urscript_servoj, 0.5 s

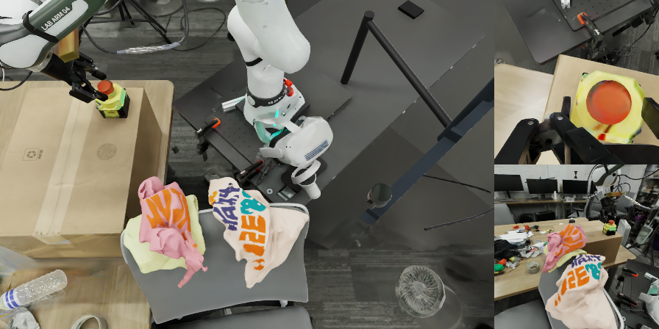R joints 6 15 -35 -104 5 83 -5, 411 -206 302, -48 24 -85, 45 89 0, 67. Camera 524 535 1093, -29 -35 -89, -76 65 0
servoj([0.0960, 0.2572, -0.6148, -1.8128, 0.0934, 1.4550, -0.0948])
rq_move(49)

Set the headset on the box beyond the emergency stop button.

servoj([0.0755, 0.2603, -0.5974, -1.7948, 0.0922, 1.4457, -0.0935])
rq_move(1)
